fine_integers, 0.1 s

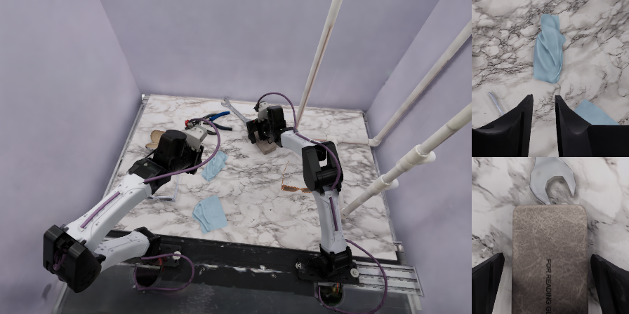R 565 -44 29, 66 46 -60, 57 -82 0, 88. L 288 173 194, 73 -34 -60, -43 -90 -1, 22. Camera -158 10 923, 54 3 -84, 9 -100 2
56477,-4392,2946,-24723,-7720,-12376,8806,28809,17259,19388,25855,-5857,13048,2213

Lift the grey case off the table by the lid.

56430,-4558,3139,-24734,-7708,-12338,8822,28810,17259,19390,25854,-5857,13048,2358
